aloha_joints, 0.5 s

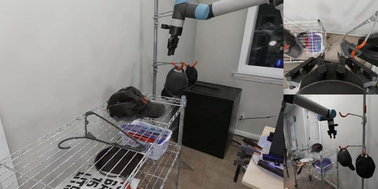R joints -178 -68 82 -112 -87 -10, 669 171 247, 15 5 -99, 22 -97 -2, 48. Camera 38 1210 406, 60 -72 -34, -77 -64 0
[-3.104, -1.191, 1.428, -1.959, -1.523, -0.182, 0.57]

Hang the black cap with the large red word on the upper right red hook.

[-2.802, -0.892, 1.000, -1.747, -1.549, -0.303, 0.57]
